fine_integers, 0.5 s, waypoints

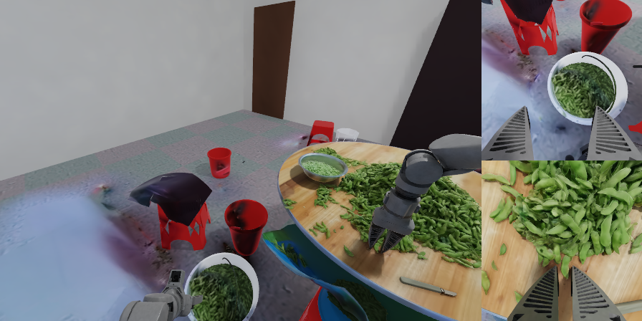R 482 -452 16, 0 0 -100, -54 -84 -1, 24. L 435 249 -223, 50 4 -87, 0 -100 -4, 118. Base. Camera 44 25 624, 87 0 -50, 0 -100 -1
48241,-45184,1590,-30124,8745,-27,2391,43500,24891,-22271,-29947,166,-8014,11837,0,0,0

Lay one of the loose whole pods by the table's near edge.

48241,-45184,1590,-30124,8745,-27,1228,43486,24891,-22293,-29951,166,-8001,11841,-2,0,2
